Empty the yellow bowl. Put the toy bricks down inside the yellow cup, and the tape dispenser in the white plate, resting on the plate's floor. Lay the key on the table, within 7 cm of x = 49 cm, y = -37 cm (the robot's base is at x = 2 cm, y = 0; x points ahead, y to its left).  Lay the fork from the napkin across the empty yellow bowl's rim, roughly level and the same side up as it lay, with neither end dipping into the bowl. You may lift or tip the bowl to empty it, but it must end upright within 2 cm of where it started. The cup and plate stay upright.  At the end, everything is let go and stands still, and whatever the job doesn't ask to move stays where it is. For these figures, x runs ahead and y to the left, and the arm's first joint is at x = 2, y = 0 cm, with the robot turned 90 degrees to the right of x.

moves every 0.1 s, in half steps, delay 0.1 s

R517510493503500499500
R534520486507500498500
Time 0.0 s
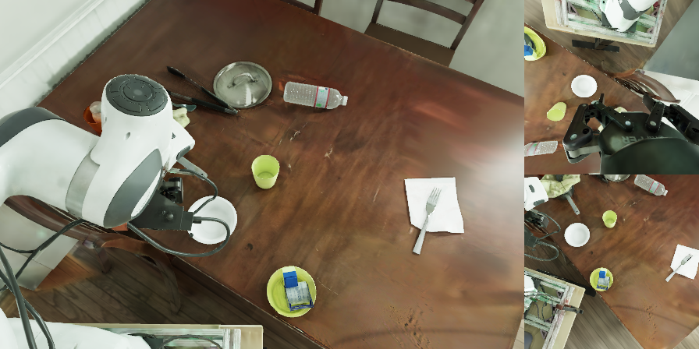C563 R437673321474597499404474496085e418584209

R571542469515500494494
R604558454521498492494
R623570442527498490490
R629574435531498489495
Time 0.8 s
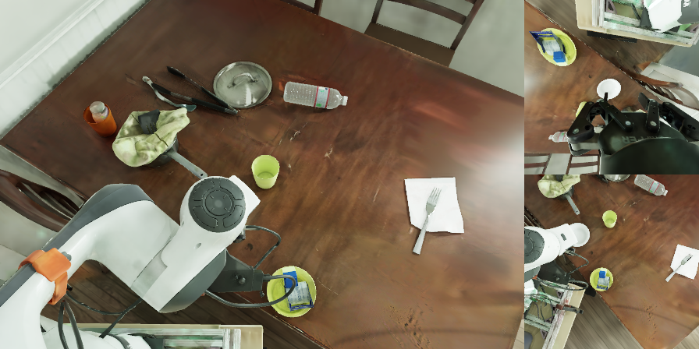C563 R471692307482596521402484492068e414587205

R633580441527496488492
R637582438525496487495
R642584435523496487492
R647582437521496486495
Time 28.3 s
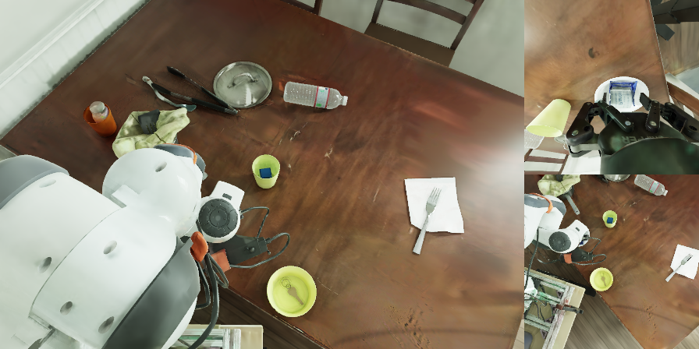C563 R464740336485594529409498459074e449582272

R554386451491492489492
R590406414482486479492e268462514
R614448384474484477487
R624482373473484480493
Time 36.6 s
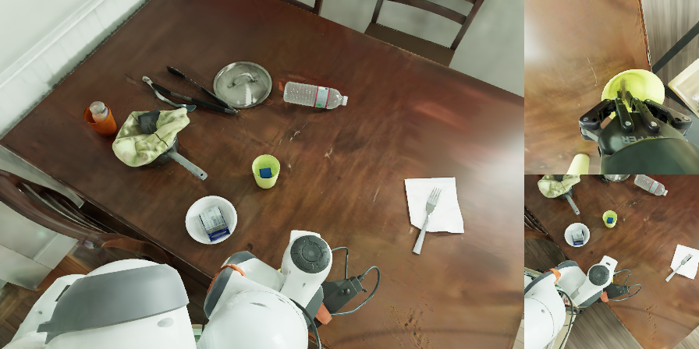C563 R517746296500600503421502439015e468590246

R487364538490488499490e381424534
R480418578487482500490
R480468611489478501490
R484504638492478504490
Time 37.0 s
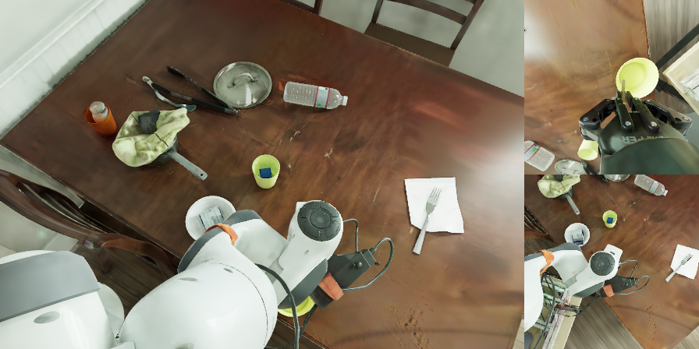C563 R519727306502600503424503435015e457582247

R491522655494480504490
R499532662496482507490
R505538664497482508490e609584551
R508542665497482508490e609594559
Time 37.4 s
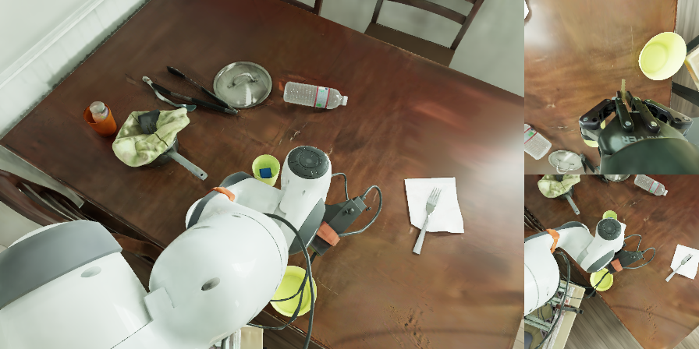C563 R518726333503600501433503426015e466588256

R510544666497482508490
R509564651496484507490
R508580635496486507490
R505594594496490505490
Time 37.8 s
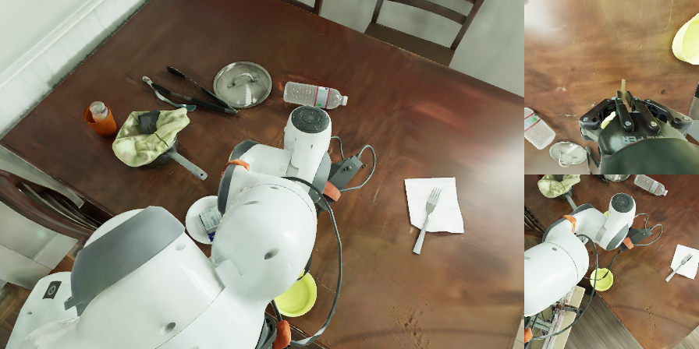C563 R520732356502600502439502421015e478600264

R503600560494494504490
R503586528495496503490
R503568516e527554526
R504546512e517538518
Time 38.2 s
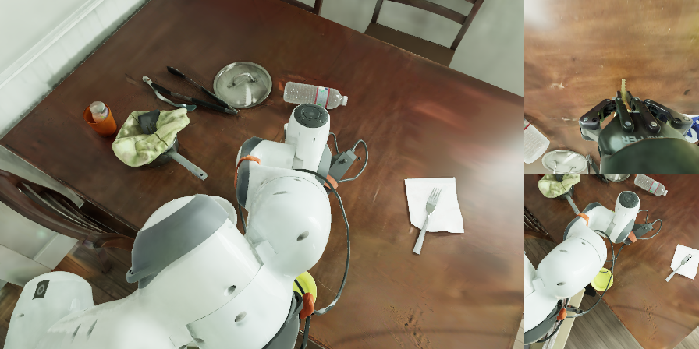C563 R520745362499600501440500420015e485611271

R502532513
R501522511
R498518512
R496510511
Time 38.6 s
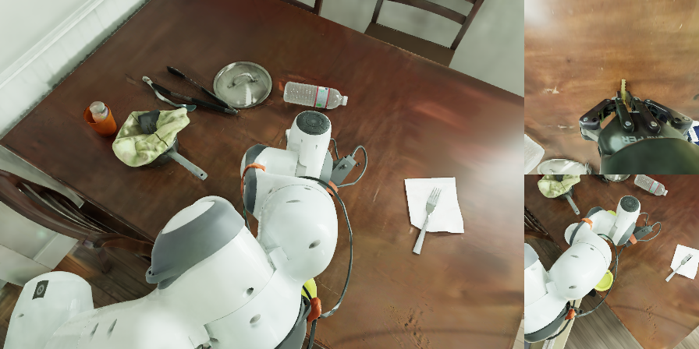C563 R521750362498600501440500420015e488615271

R496506511
R496502511
R496500511
R496500511
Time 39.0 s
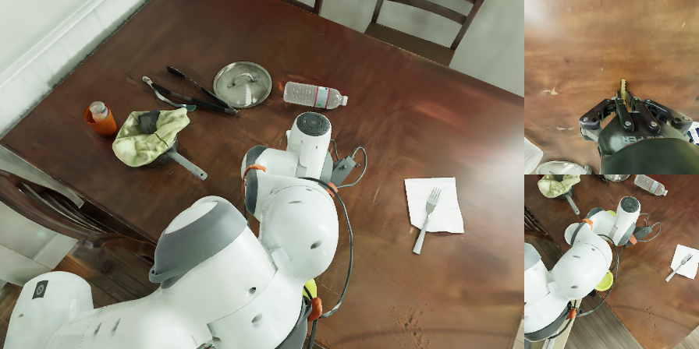C563 R521750362498600501440500420015e488616272

R497500509
R498498506
R500496500
R501494496
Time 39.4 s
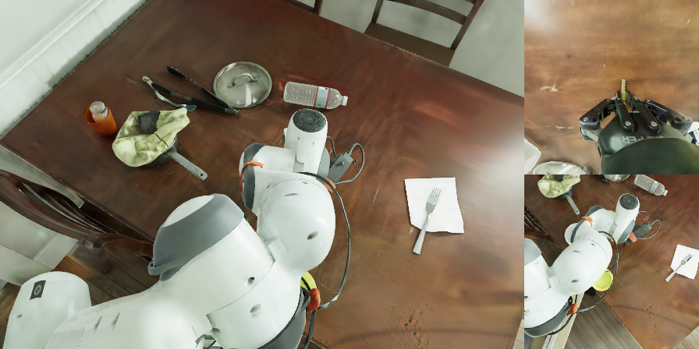C563 R520751364499600500441500419015e488616274

R503494492
R502494494
R499494496
R497496497
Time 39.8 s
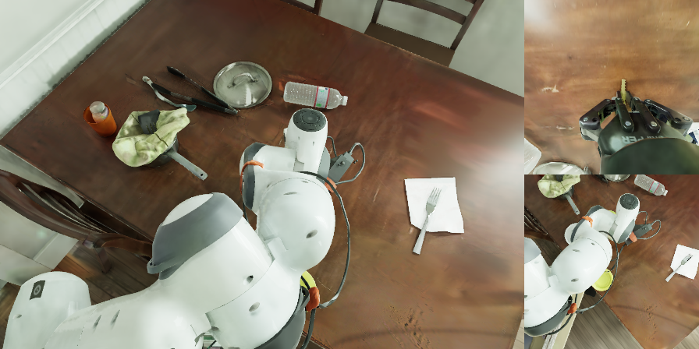C563 R521751363500600500441500419015e487616274

R495498496
R493500496
R493500496
R495500496
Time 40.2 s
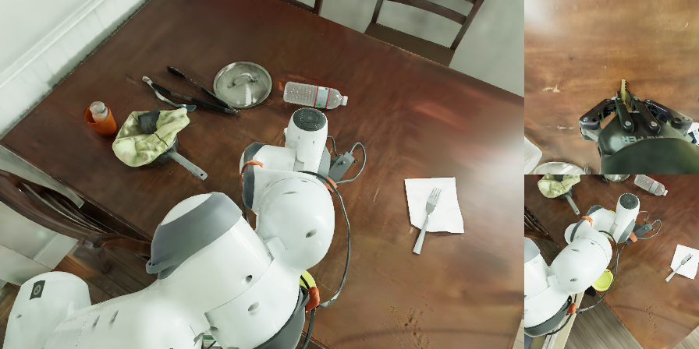C563 R521750363500600500441500419015e487616274

R496500499
hold
hold
hold
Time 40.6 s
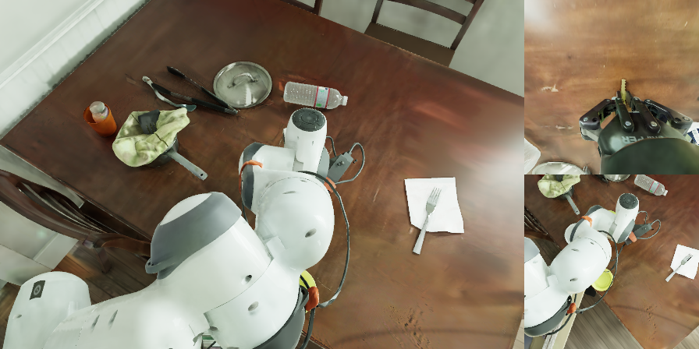C563 R520750363500600499441499419015e487616274

hold
R500500500502500501517
R500500500500500500517
R500500500500500500517
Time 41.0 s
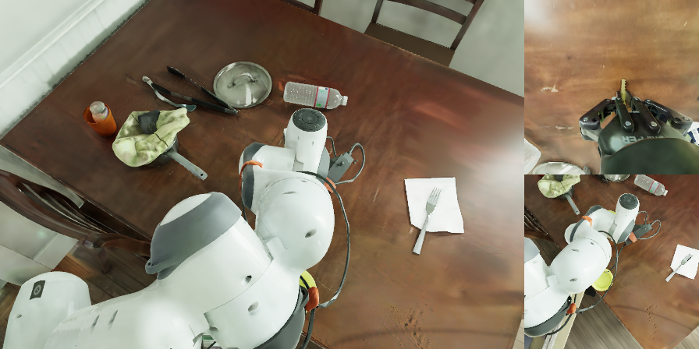C563 R520750363500600499441499419019e487616274

R499498502500500500509
hold
hold
hold
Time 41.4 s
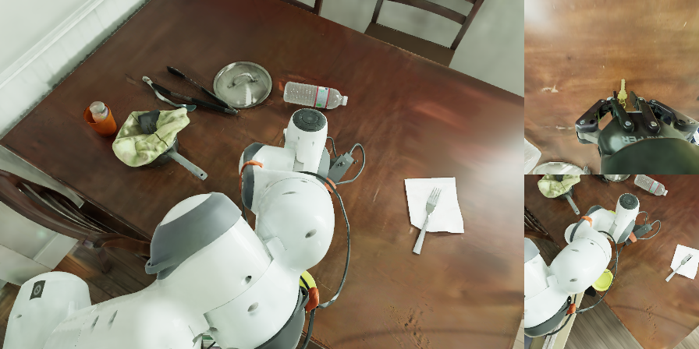C563 R520750363500600499441499419032e487615274

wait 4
R499478502
R500456500
R520426492
R537404478
R564418466504518501500
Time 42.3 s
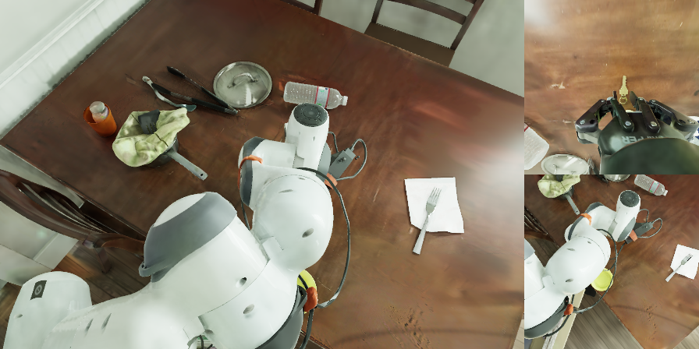C563 R521744365500600501440501420032e486613272

R580440457511538504500
R611470444517556506500
R633492441521566507500
R654502444525572508500e540550435
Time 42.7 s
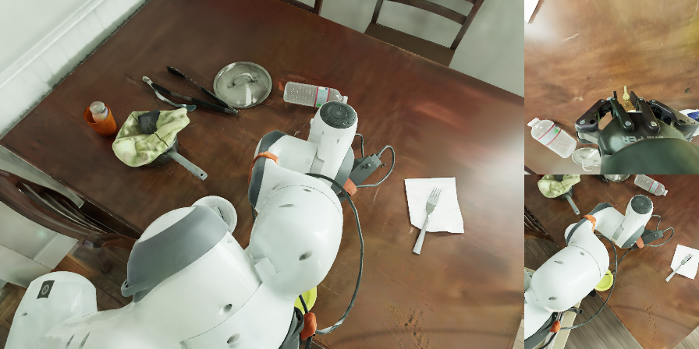C563 R534734358500600506425504434032e485608265

R666508450527576509500e547566442
R669512459528576509500
R672516464530576510500
R673518467528576509500
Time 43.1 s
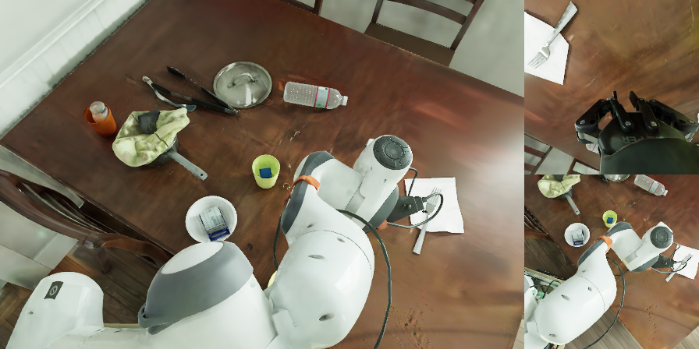C563 R558731347502598518406508468032e488612256

R676518466528576509500
R673518467527574507500
R671518466527572507500
R650520472527574507500e534596499
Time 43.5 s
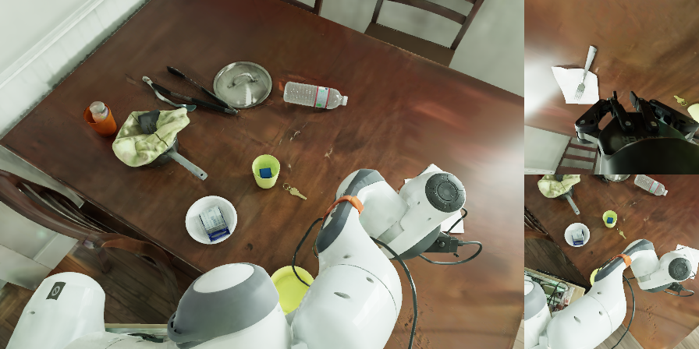C563 R585731338509595530401506512032e493622252

R633522479527574507500
R614538492520554504500
R604552499513530504500
R581560510506514502500
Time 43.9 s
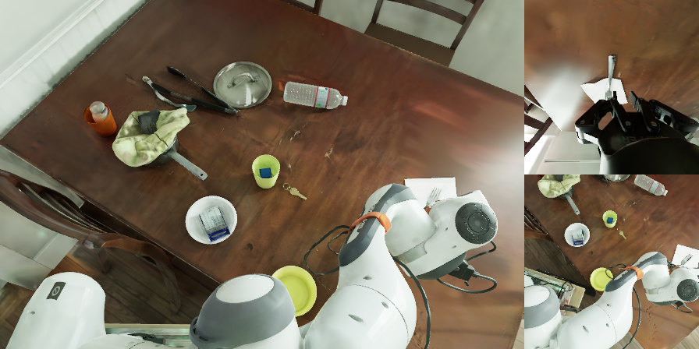C563 R601732334517592536409501541032e496631252

R559564518502506501500
R537552516
R525538513
R520524503
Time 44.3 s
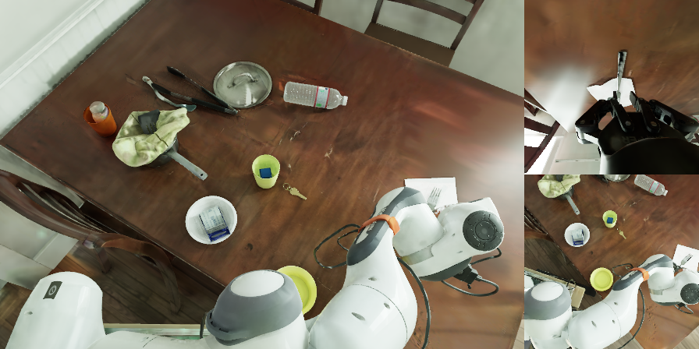C563 R606738337518591538410499544032e498639255

R518518497
R515516494
R512516496
R511516497
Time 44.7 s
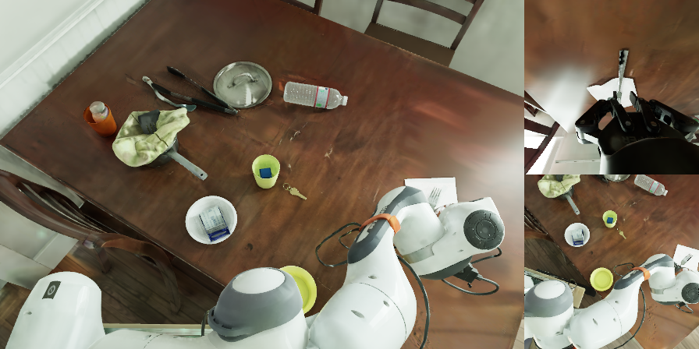C563 R607738337517591537410499544032e499641256

R513510498
R511502497
R508498496
R504494495
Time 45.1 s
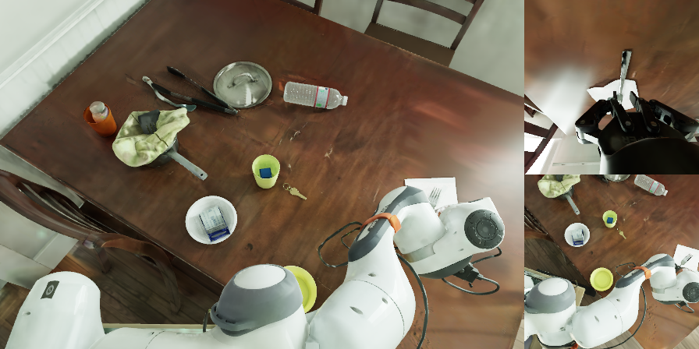C563 R608740337517592536410500543032e499644258

R501496498
hold
R496498499
R496498499
R496498499
R496498499
R496498499
R496498499
R496498499
R496498499
R496498499
R496498499
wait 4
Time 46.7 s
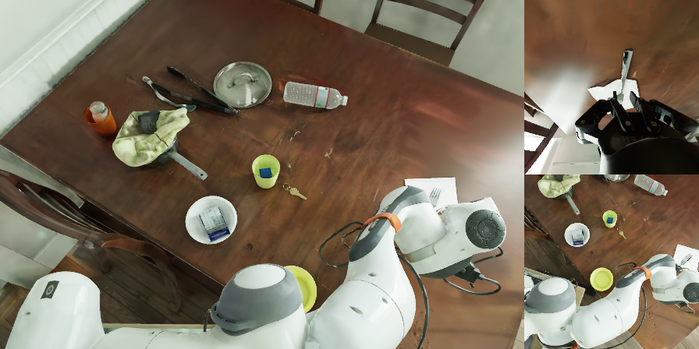C563 R608740337517592536410500543032e499644258

hold
hold
hold
hold
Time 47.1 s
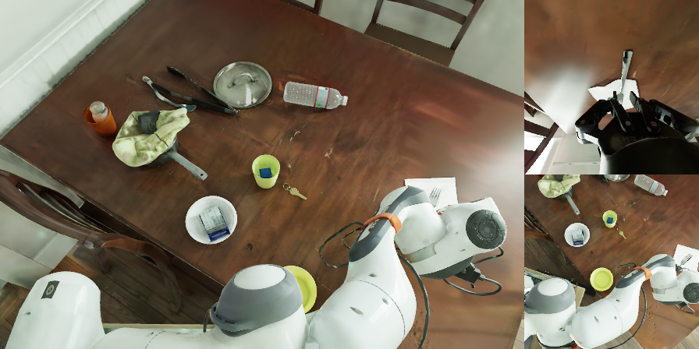C563 R608740336517592536410500543032e499643258

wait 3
R499512508
R499524516500502500500
R499538523
R503550528
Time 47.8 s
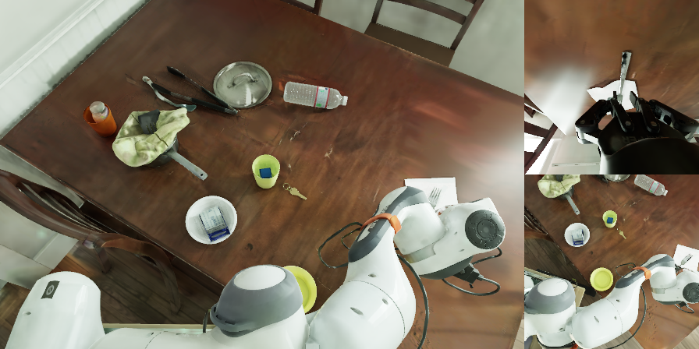C563 R607741336516592536409500543032e499643258

R510554527
R520550523
R527542520502506494500
R528536518502506494500
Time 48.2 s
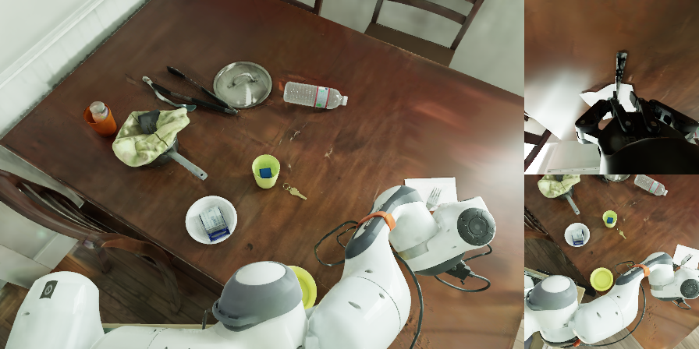C563 R605746339515592536409498542032e499646260

R527528513502504494500
R526522511501504496500
R525516508501504496500
R523514508
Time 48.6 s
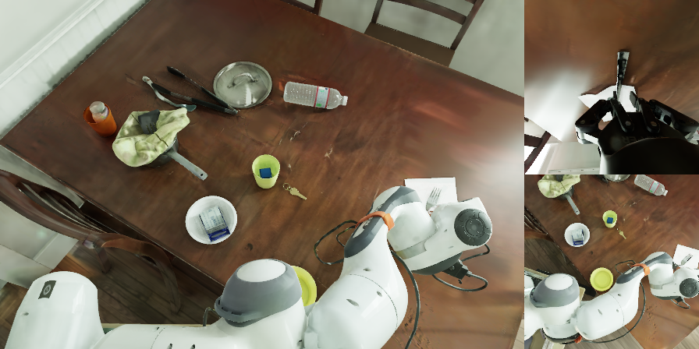C563 R606748340515592536410498543032e499649261

R518514508
R516514508
R516512508
R518504502
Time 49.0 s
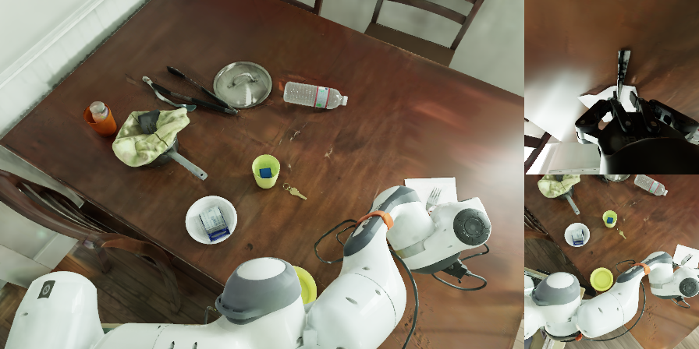C563 R607750341516592536410498543032e499651263

R516498497
R510500495
R504498493
R499498496
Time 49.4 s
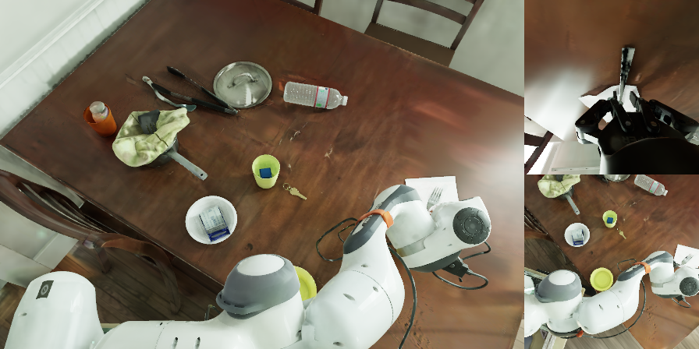C563 R609750341518591537411499545032e499653264

R497498497
R496498499
R496498499
R496498499
R496498499
R496498499
R496498499
R496498499
R496498499
R496498499
R496498499
R496498499
R496498499
R496498499500500500468
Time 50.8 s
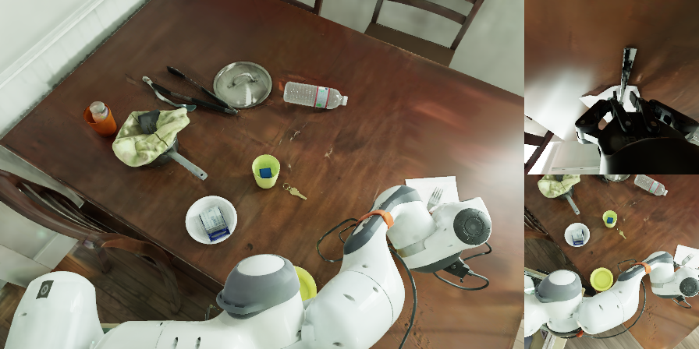C563 R609750341518591536410500544032e499653264

R496498499500500500468
R496500499500500500471
R496500501500500500480
R497502501500500500490
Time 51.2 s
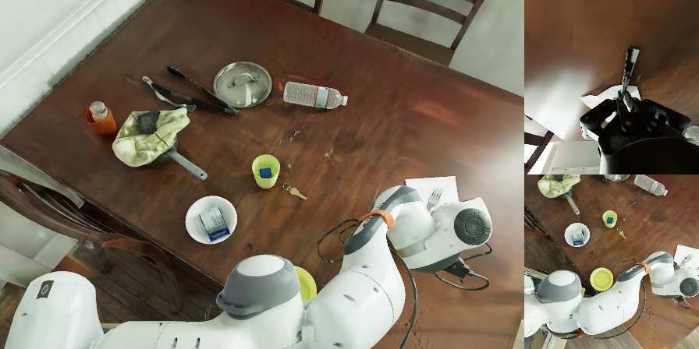C563 R609750341518592536410500544009e499653264

R499502502500500500491
R499502502500500500491
R500502500500500500491
R500502500
hold
R500500500
R500500500
R500478500
R500454500
R482410490
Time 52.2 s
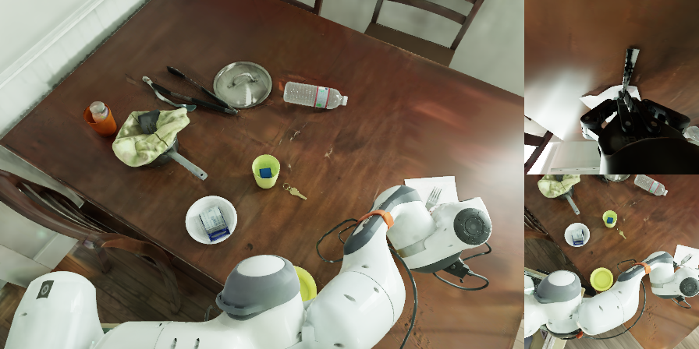C563 R608750341517592536410500544008e499651263

R463370479
R416378455500498500492
R373402432500494500492
R334438415500492500492
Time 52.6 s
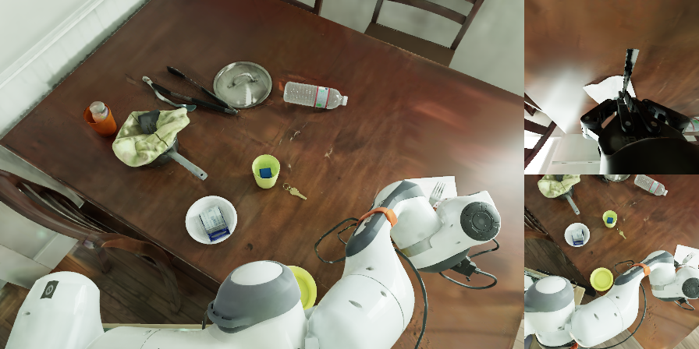C563 R605737338517591536410500543008e498638256

R314462407500492500492
R303472409500492500492
R303470414500492500492e413372393
R308464419499492497492e405382405
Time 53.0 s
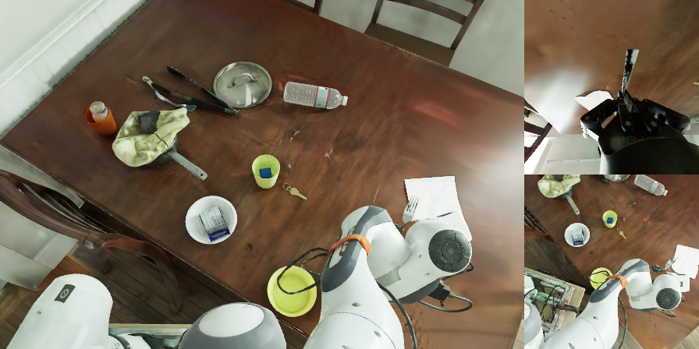C563 R578733323514592538408498539008e488616238

R315458422499492496492
R321458424500490494492
R325458425500490494492
R329458424500490494492
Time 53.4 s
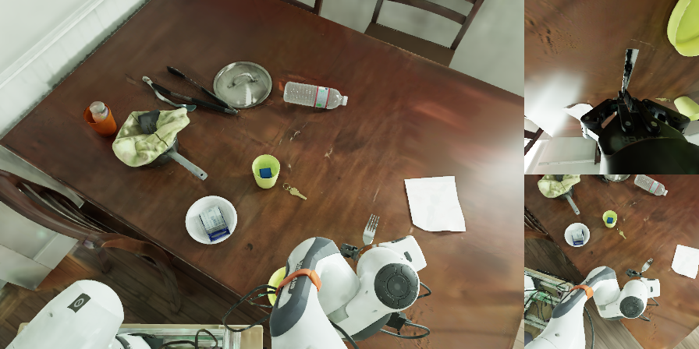C563 R551731309511592538407496536008e475603225

R333460426499488491492
R343466427499486491492
R348472431499484491492
R380498448501488490492
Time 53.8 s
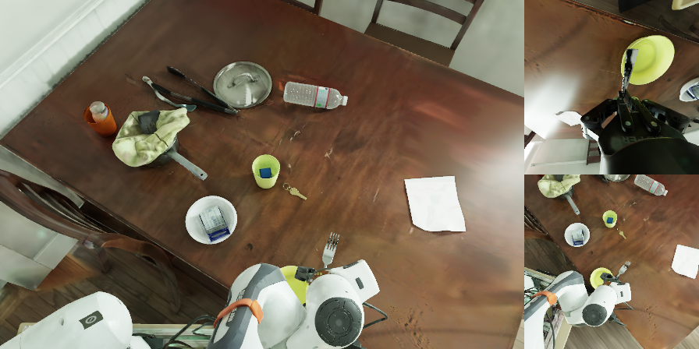C563 R529728298509592538405496532008e461594218

R413520463501492490492
R454532487503492491492
R484532505503492491492
R507524517503492491492
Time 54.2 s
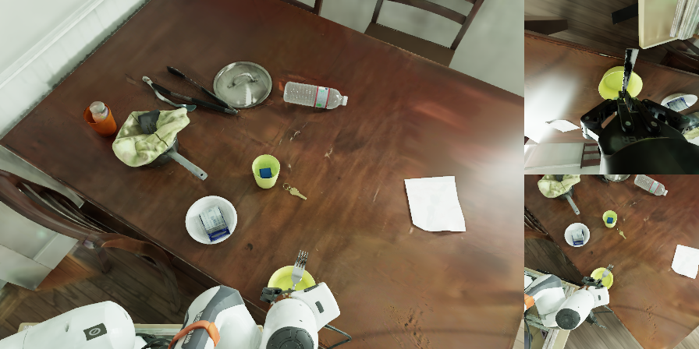C563 R513733289508592538405496531008e454590216

R517520525503494491492
R523512525501494490492
R526508523501494490492
R527500521503494491492
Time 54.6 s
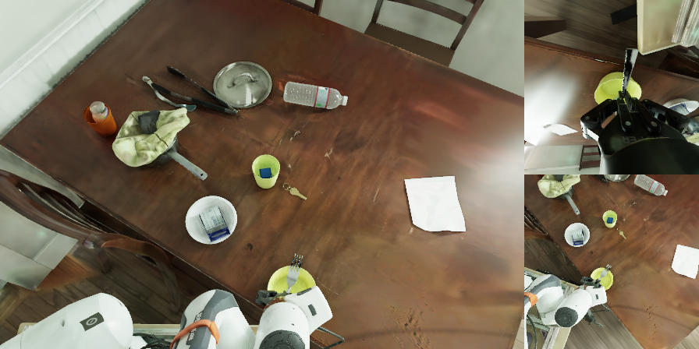C563 R511739289509592538405497530008e459591220

R527494521503494492492
R527490521503494492492
R527488521503494492492
R525488521504494493492
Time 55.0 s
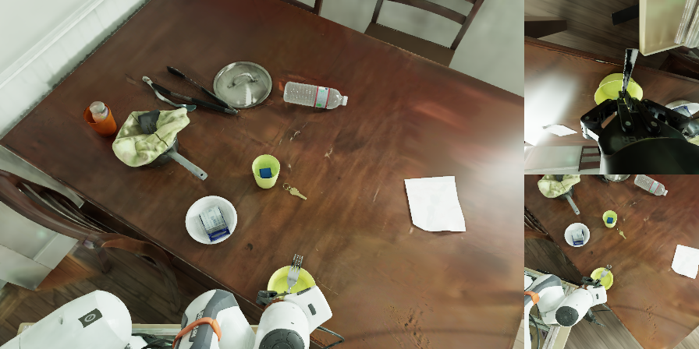C563 R511739289509592537405497530008e460591221

R525488521504494493492
R521490520504496493492
R515492520504498495492
R507496517
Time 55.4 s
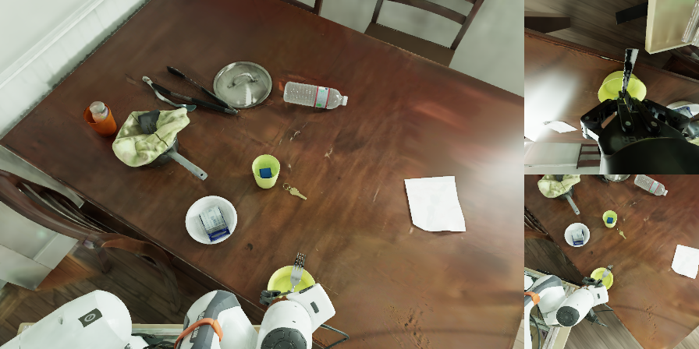C563 R514738290511592537404500527008e460591221

R503500511
R501502504
hold
hold
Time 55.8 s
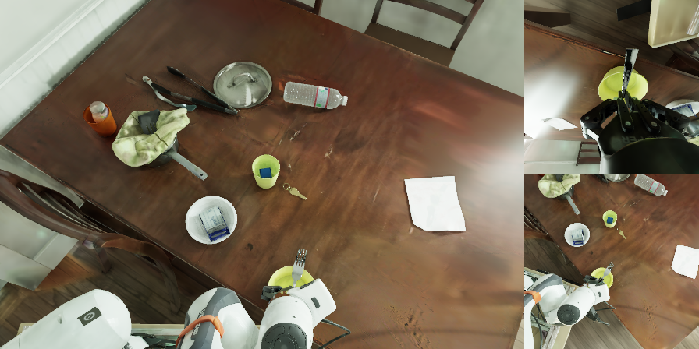C563 R515737292512592538404501527008e461591222

hold
hold
hold
hold
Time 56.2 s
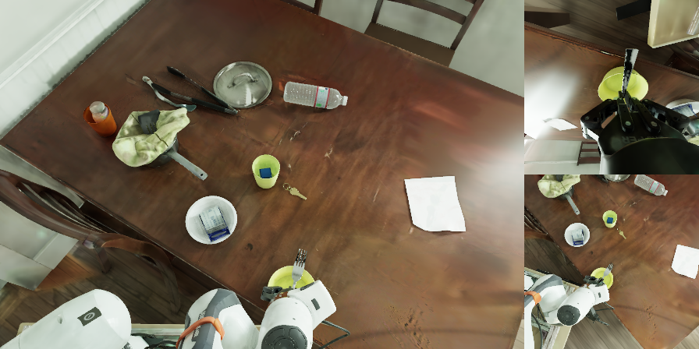C563 R514738292512591539404500528008e461592221

hold
R498498499500500500526
R498500499500500500526
R498500499500500500525
R498500499500500500516
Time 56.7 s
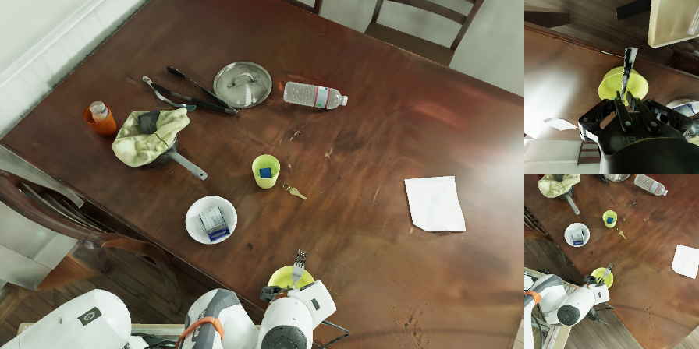C563 R515738292512591539404500528026e461592221

R498500499499500502507
hold
hold
hold
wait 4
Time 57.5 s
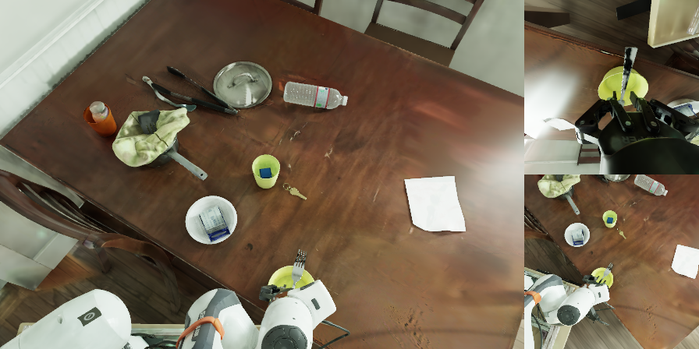C563 R514738292511591539404500528034e461592221

R501482498
R501464498
R501434498
R497412495
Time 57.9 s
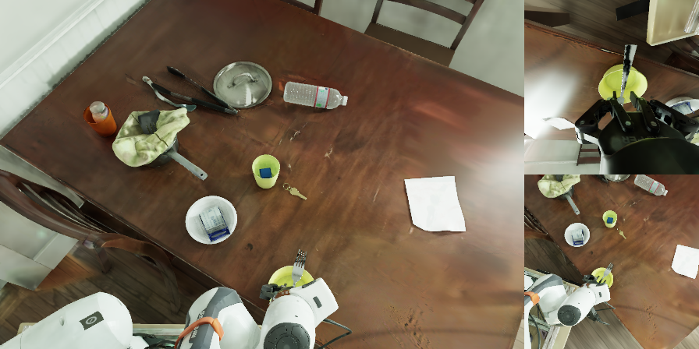C563 R515733292511592539404500527034e456590218

R491408495
R487416496
R481440500
R477458505
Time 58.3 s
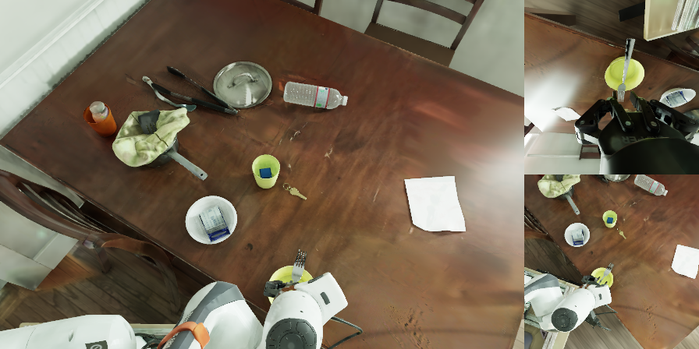C563 R517720291513592537404502528034e444588212

R473482510504500506500
R473496512504498506500
R473506512504498506500
R473510512502498507500
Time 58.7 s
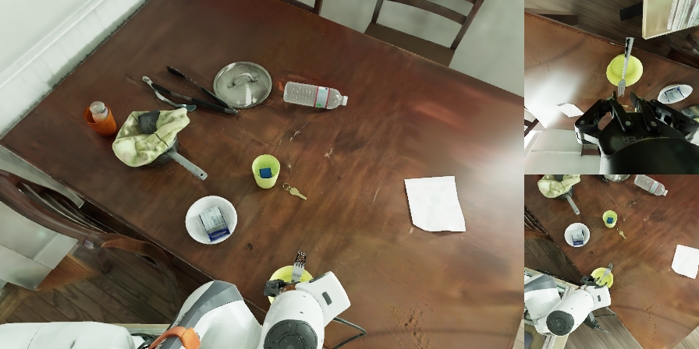C563 R518715290514591538404503529034e438587209

R475510511502498507500
R476510509502498507500
R480508508
R487506506
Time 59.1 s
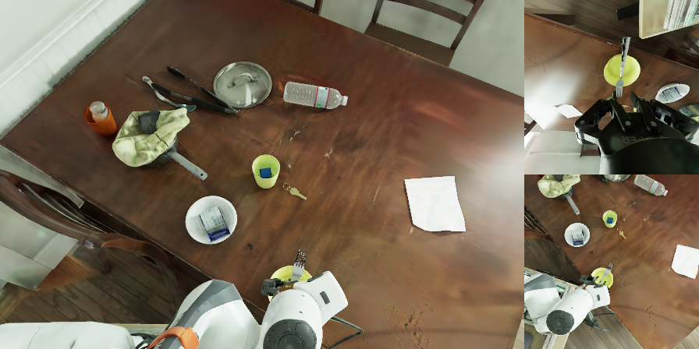C563 R515716291512592539404500529034e438588208

R494504504
R499502502
hold
hold
